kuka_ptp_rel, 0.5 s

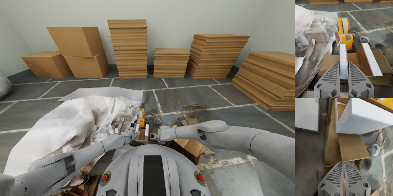R joints -2 -14 -107 -60 30 -45 1, 491 -95 82, 37 -3 -93, 93 -9 37, 0. L joints 32 35 59 -81 -65 19 31, 535 134 144, 60 -10 -79, -15 -99 1, 32. Base. Camera 44 25 976, 78 0 -63, 0 -100 0

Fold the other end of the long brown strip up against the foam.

R: PTP_REL {A1 0.76, A2 -0.40, A3 0.21, A4 -1.82, A5 0.40, A6 -1.39, A7 -0.09}
L: GRIP(26.4)
